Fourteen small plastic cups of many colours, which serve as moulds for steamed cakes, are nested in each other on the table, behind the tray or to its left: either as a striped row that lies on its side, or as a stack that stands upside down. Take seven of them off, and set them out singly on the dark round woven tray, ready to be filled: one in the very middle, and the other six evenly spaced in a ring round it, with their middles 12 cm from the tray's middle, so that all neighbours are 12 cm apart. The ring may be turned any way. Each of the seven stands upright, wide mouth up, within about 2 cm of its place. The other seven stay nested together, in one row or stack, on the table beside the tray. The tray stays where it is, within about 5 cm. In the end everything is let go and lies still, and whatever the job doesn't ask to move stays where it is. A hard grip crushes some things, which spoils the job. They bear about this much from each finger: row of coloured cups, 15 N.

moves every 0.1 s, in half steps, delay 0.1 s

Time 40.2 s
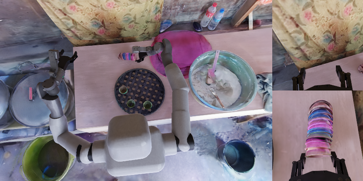C573 R499778403436575515492473596059e559710317 L400710375513525596599502486073e389745254

R541486504
R527488503
R519468500
R515444499
R511454504
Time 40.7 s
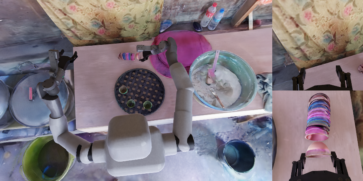C573 R506772403436576515492473596059e565708317 L400710375513525596599502486073e389745254

R503482503
hold
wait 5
R507496486500496494500
R515492469498492487500
R525486454500486477500
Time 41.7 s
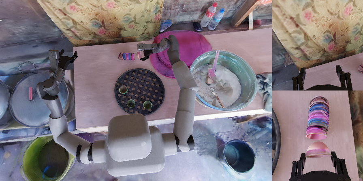C573 R507769401439578513488474596059e570703316 L400710375513525596599502486073e389745254

R527486442499482472500
R527484435502482471500
R531484435504482470500
R529486434505482468500
R528488433507482468500
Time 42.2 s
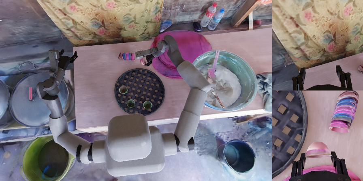C573 R515766385461592507467479592059e581692313 L400710375513525596599502486073e389745254

R528490431509484469500
R530492432509484469500
R528494431509484467500
R528496433509486467500
R528498431509488467500
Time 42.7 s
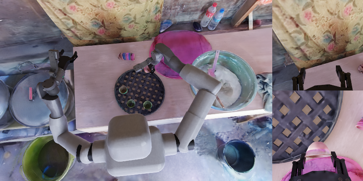C573 R522765368488599511450484585059e586681308 L400710375513525596599502486073e389745254

R530498432512490466500e497446484
R528500431513492464500e486442487
R529500434514492465500
R528504431513494464500
R528506431513496464500
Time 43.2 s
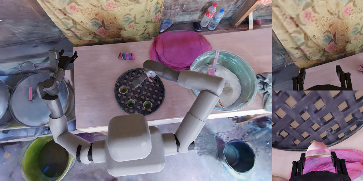C573 R530766351518596522442492581059e582670306 L400710375513525596599502486073e389745254

R526508433513498462500e431448503
R526510431511500462500e412448503
R525514445510500465500
R522522455510502472500
R512528470506502483500
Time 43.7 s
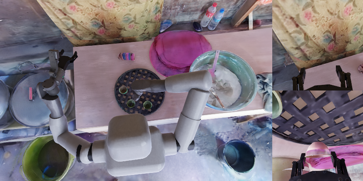C573 R535769337545584531443501582059e567662307 L400710375513525596599502486073e389745254

R506532483501500492500e459502507
R504524495e474498502
R504514501
R503506503500500500514
R502502501500500500514
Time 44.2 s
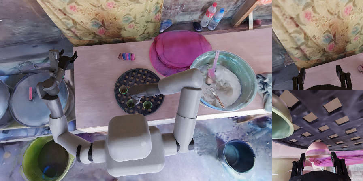C573 R536774334548582531442503582062e559662309 L400710375513525596599502486073e389745254

R498486499500500500510
R495474496e489470483
R487454493e486452472
R484438497
R490458499
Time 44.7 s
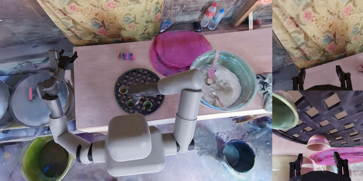C573 R534766333549582530443504582072e558658306 L400710375513525596599502486073e389745254

R496484501
hold
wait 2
R495502513500502506500
R487502525500504513500
R476504545498508523500
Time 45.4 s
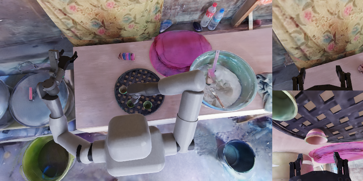C573 R533764335545584530443501582072e561656304 L400710375513525596599502486073e389745254

R471506553497508527500
R471504560498510529500e544522507
R468504561498510531500
R469504563498512531500
R470506562498512531500
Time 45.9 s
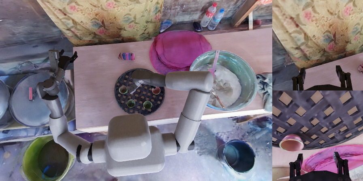C573 R524765349525593525451490586072e570662306 L400710375513525596599502486073e389745254

R470506562495512532500
R470506562495512532500
R471506564498512531500e533552514
R470506562498512531500e529556514
R471506560495512532500
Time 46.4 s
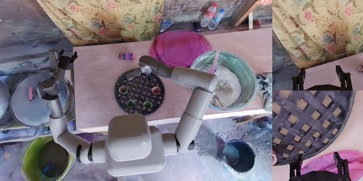C573 R516766365500598521463480591072e577672309 L400710375513525596599502486073e389745254

R472506562495512532500
R474506563497510533500
R474506563497510533500
R476506564495510532500
R475506565495510532500
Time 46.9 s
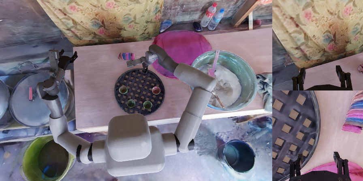C573 R508767380473595518477475594072e579683312 L400710375513525596599502486073e389745254

R474508563497508533500
R476508557498508531500e487556512
R487506538498506518500e490542509
R488506530497504516500
R483502530498502516500
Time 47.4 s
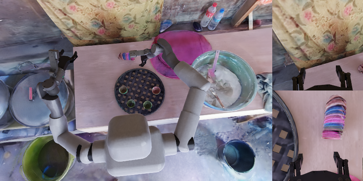C573 R503768392453587518487473595072e577693315 L400710375513525596599502486073e389745254

R489506530498502516500
R491504525498502512500
R496504518499502508500
R493502513500502506500
R495502513499502508500
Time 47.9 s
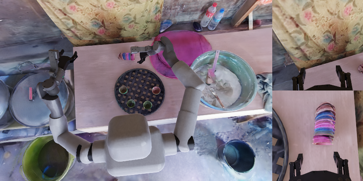C573 R501768397445582518491473596072e573698316 L400710375513525596599502486073e389745254

R493502514499500508500
R495504515500502506500
R495502515500502506500
R497502509
R501502504
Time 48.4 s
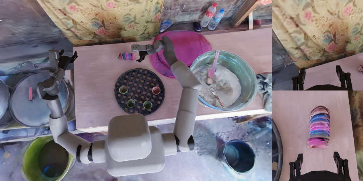C573 R499768400441578518493473596072e570701317 L400710375513525596599502486073e389745254

hold
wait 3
R490520503499500504500
R480538508499502508500
R476552509499504508500
R477550511499504508500
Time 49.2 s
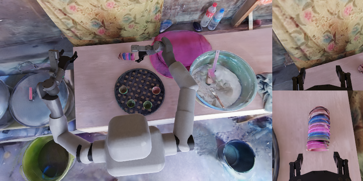C573 R496774402437576518495473596072e566705317 L400710375513525596599502486073e389745254

R485534507498502506495
R495518502499500502495
R501504503500500500493
R501502503500500500493
R500500500500500500493
